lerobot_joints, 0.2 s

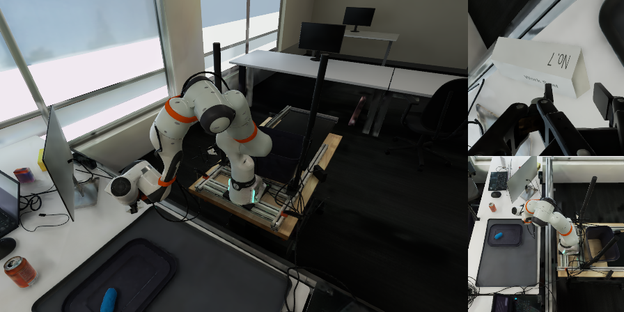R joints 16 28 -47 -131 -32 145 31, -387 361 93, 32 52 -79, -40 -68 -61, 47. Camera -782 -523 951, 66 48 -58, 59 -81 0
{"j1.pos": 15.7, "j2.pos": 28.1, "j3.pos": -46.5, "j4.pos": -131.2, "j5.pos": -32.2, "j6.pos": 145.2, "j7.pos": 31.3, "grip.pos": 54}

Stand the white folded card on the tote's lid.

{"j1.pos": 15.8, "j2.pos": 31.9, "j3.pos": -46.7, "j4.pos": -130.3, "j5.pos": -33.1, "j6.pos": 147.3, "j7.pos": 33.5, "grip.pos": 55}
